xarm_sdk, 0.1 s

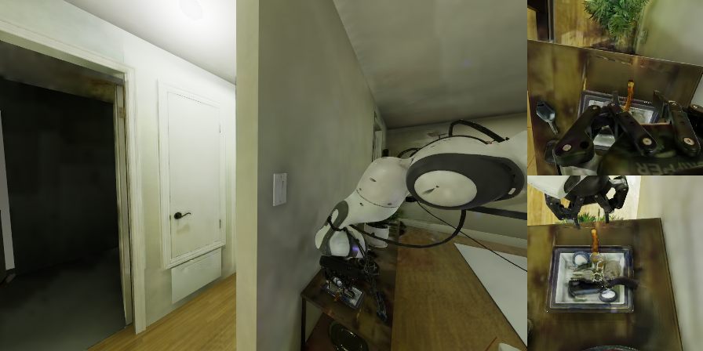R 562 -229 81, 2 1 -100, 99 15 2, 53. Camera 364 477 643, 69 -72 -6, -73 -69 1
arm.set_servo_cartesian([561.5, -229.4, 80.8, 178.8, -0.1, 98.4])
arm.set_gripper_position(510)

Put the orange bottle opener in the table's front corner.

arm.set_servo_cartesian([564.2, -228.8, 79.8, 179.9, 0.1, 97.1])
arm.set_gripper_position(505)
